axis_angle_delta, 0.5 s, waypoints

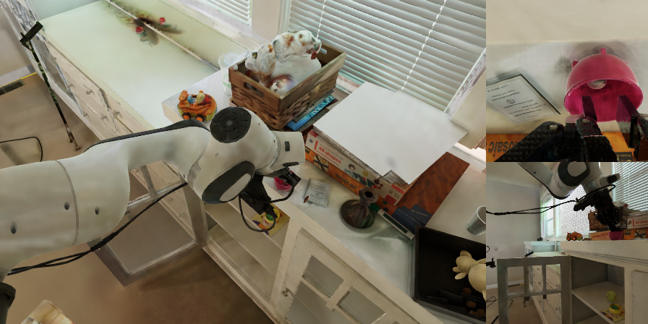R 678 -204 432, 51 -14 -85, 27 96 0, 22. Camera 204 -373 1081, 54 34 -77, 53 -85 0

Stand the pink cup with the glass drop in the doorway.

position: -2.0 0.5 3.7; rotation: -0.17 0.11 -0.98 0.2; gripper: 2.3
